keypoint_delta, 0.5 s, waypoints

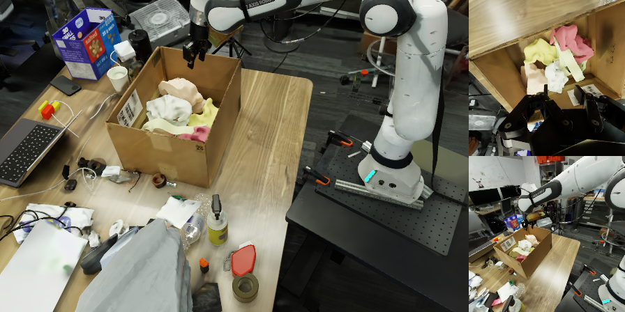R -130 761 1013, -21 98 4, -56 -9 -82, 55. Camera 1141, 0 78 62, 100 0 0

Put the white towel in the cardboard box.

R499499502501499500506503508
